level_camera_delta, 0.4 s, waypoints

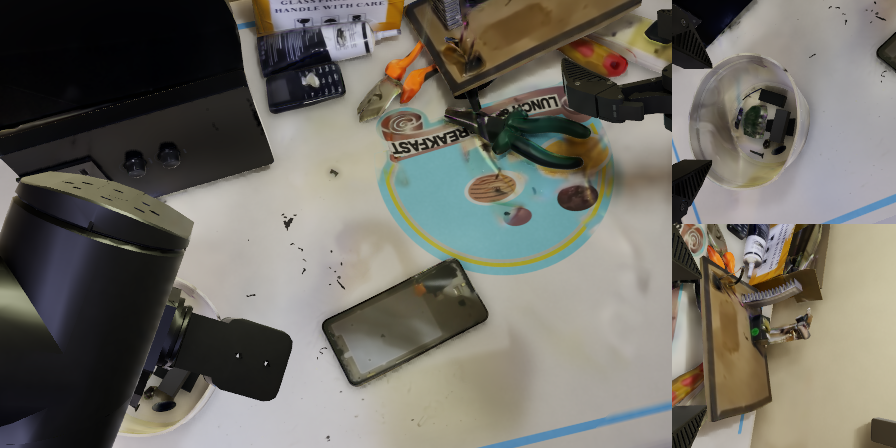R 264 637 413, -38 60 70, 88 0 48, 108. L -191 651 120, -27 95 18, -30 9 -95, 84. Camera 783, 0 94 33, 100 0 0

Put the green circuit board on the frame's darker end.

L508501498494508515501
